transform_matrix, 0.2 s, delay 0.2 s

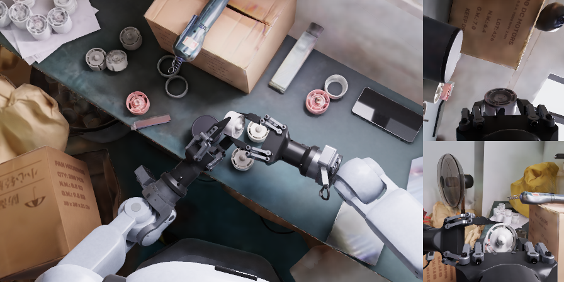R 416 58 167, 25 95 -17, 97 -24 6, 53. L 414 62 166, 83 -52 19, 6 42 90, 58. Camera 110 34 1329, 22 5 -97, 24 -97 0
right matrix: -0.011 0.968 0.251 0.416 0.181 -0.245 0.953 0.058 0.983 0.055 -0.173 0.167; gripper: 0.053
left matrix: 0.549 0.058 0.834 0.414 0.743 0.424 -0.518 0.062 -0.384 0.904 0.190 0.166; gripper: 0.058

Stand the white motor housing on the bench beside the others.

right matrix: 0.000 0.969 0.246 0.416 0.208 -0.240 0.948 0.054 0.978 0.051 -0.202 0.166; gripper: 0.013
left matrix: 0.581 0.049 0.812 0.381 0.749 0.357 -0.558 0.087 -0.317 0.933 0.170 0.158; gripper: 0.076
